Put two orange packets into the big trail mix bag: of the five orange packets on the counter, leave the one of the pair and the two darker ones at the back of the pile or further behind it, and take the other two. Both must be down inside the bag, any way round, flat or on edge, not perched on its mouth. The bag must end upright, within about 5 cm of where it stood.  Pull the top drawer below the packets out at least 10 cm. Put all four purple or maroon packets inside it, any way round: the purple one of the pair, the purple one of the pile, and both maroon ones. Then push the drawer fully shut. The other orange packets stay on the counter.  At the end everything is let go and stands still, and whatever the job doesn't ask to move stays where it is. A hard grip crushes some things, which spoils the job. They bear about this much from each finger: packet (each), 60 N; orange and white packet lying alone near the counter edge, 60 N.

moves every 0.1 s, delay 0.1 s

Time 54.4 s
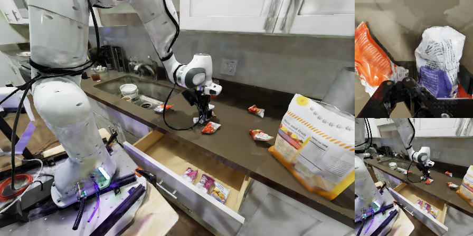C534 R537619417511599497471506595053e456478372

R495493501500500503460
R495493500500500502460
R497493500500500501460
R497494499500500500460
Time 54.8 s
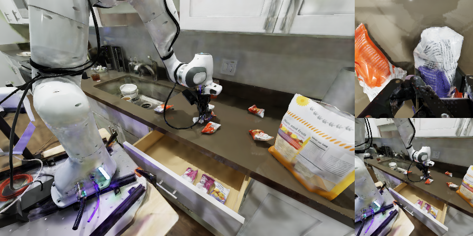C534 R536619417509600497470505595047e456478371

R497494499
R497494499
R497494499
R497495499
R497496498
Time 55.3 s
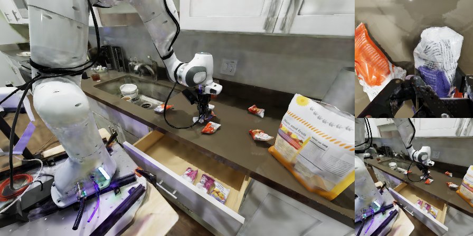C534 R536618418509600497470505595047e456477371

R497498498
R497499498
R497500498
R498501499
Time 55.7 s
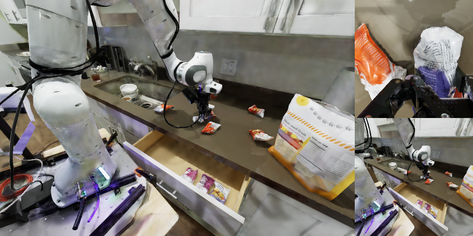C534 R536617417509600497470505595047e455477370

hold
hold
hold
hold
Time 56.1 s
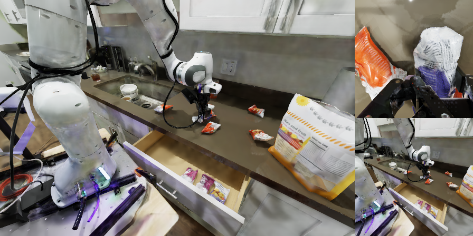C534 R535618417508600497470505595047e454476370

R493499497
R485498494
R484484493
R486470494
R488452489502493501490
R486439482502487503490
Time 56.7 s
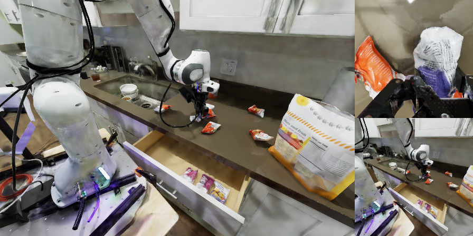C534 R531612416508600498469505595047e450473366

R474451461502483505490
R462468443503482506490
R451487429504481506490
R446499423504481506490
